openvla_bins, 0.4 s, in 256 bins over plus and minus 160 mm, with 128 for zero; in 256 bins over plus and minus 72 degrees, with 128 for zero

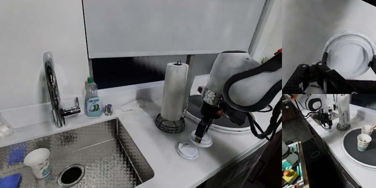R 250 176 568, -9 89 45, -66 29 -69, 75. Camera 461, 5 -91 -42

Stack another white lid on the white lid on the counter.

112 137 127 128 128 129 189
